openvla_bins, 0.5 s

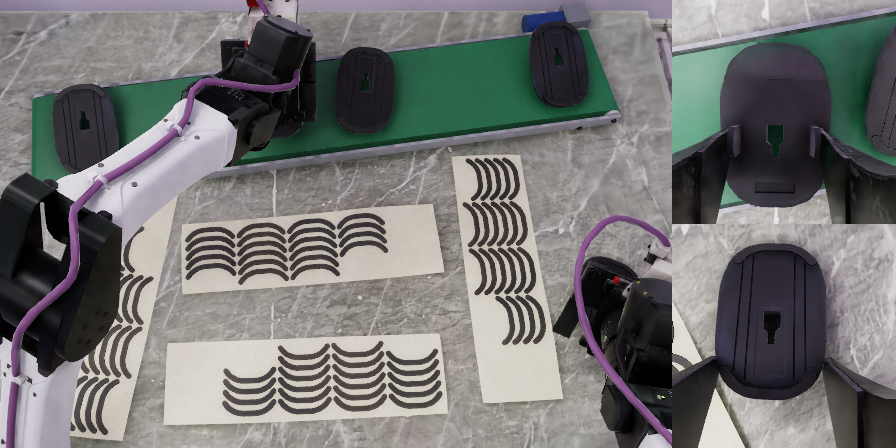R 342 118 845, 29 -36 89, 91 38 -14, 79. L -83 -176 914, 1 -44 90, 100 2 0, 64. Camera 863, 2 -39 -92

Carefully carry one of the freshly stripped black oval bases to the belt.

126 110 109 141 130 124 194 130 143 115 111 175 106 147
